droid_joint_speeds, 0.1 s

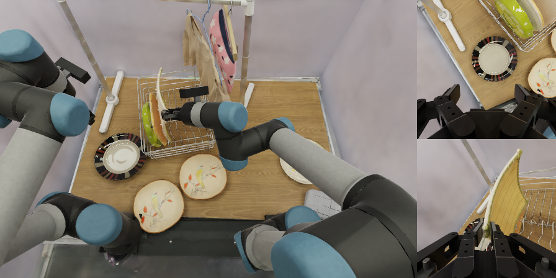R joints -158 -99 135 -177 -60 13, 344 115 307, 42 72 -55, 54 -69 -49, 13. L joints -197 -123 114 -84 -86 14, 300 376 358, 8 5 -100, -50 -86 -9, 85. Camera -118 -35 981, 47 2 -88, 1 -100 -1

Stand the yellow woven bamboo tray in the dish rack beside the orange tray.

[0.08, 0.10, 0.05, -0.15, -0.14, 0.02, 1.00, 0.00, 0.00, 0.00, 0.00, 0.00, 0.00, 0.00]
